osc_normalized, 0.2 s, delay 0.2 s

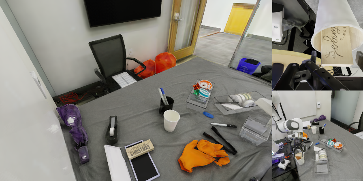R 244 -279 126, -28 -55 -78, 88 -47 1, 73. Camera 307 606 660, 66 -43 -61, -56 -82 -3

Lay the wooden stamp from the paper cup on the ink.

[0.000, -0.004, -0.002, -0.007, 0.001, -0.002, 0.23]
